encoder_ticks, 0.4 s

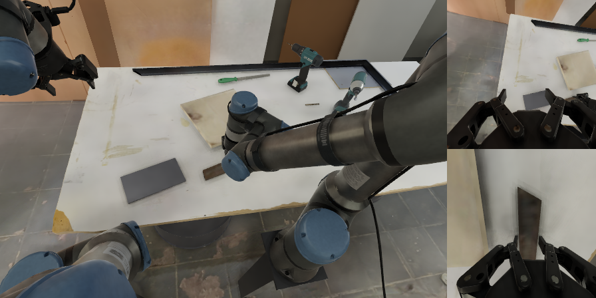R joints -49 -91 -141 -38 90 113, 350 -176 20, 0 0 -100, -96 -29 0, 51. L joints -72 -64 -116 -71 81 8, 420 260 338, 37 -4 -93, 11 -99 9, 88. Camera -116 7 748, 58 -18 -79, -18 -98 9
1486,1012,445,1615,3071,3338,51,1228,1325,730,1246,2974,2142,88

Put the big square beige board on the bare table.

1474,1053,469,1555,3074,3301,88,1055,1188,734,1340,3004,1928,88
